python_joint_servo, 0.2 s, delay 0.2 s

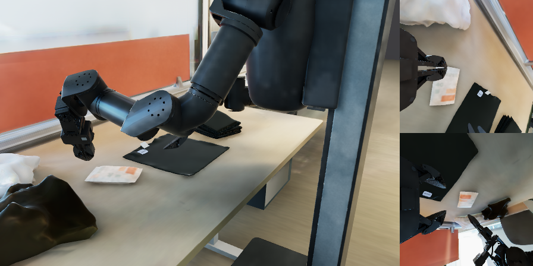R joints -8 -21 41 -105 63 -3 38, 418 85 96, 49 66 -57, 50 32 81, 72. L joints -21 31 -8 -86 -22 42 -72, 530 307 83, 34 -42 -84, -79 -62 -1, 0. Camera -327 952 544, 51 -79 -35, -84 -55 0
right.servo_j([-0.131, -0.363, 0.722, -1.829, 1.092, -0.056, 0.672])
right.gripper.move(0.072)
left.servo_j([-0.369, 0.541, -0.141, -1.506, -0.389, 0.735, -1.249])
left.gripper.move(0.000)

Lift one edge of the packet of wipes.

right.servo_j([-0.191, -0.319, 0.768, -1.737, 1.118, -0.098, 0.641])
right.gripper.move(0.073)
left.servo_j([-0.405, 0.528, -0.173, -1.444, -0.398, 0.711, -1.243])
